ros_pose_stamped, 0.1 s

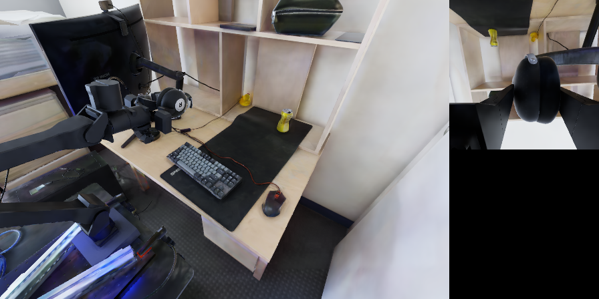R 340 0 325, 98 -2 -19, 3 100 6, 46. Camera -6 -467 618, 63 42 -65, 56 -83 0
pose: {position: {x: 0.3403, y: 0.0002, z: 0.3252}, orientation: {x: 0.030, y: 0.772, z: 0.014, w: 0.634}}
gripper: {position: 0.0463}

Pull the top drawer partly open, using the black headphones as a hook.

pose: {position: {x: 0.3148, y: 0.0088, z: 0.2982}, orientation: {x: 0.013, y: 0.830, z: 0.008, w: 0.558}}
gripper: {position: 0.0019}
